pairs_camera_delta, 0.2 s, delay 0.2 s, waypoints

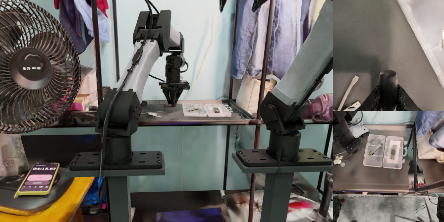R 205 -297 648, -5 52 85, 100 -1 7, 94. L 25 -30 943, -2 97 23, 82 14 -55, 17. Camera 251, 0 -97 -25

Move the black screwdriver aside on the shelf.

R: position x=-1 y=+0 z=+0 rotation rx=-0.8 ry=+0.1 rz=+0.1 | L: position x=+3 y=+18 z=+11 rotation rx=+1.4 ry=-0.7 rz=-0.6 grip=-5
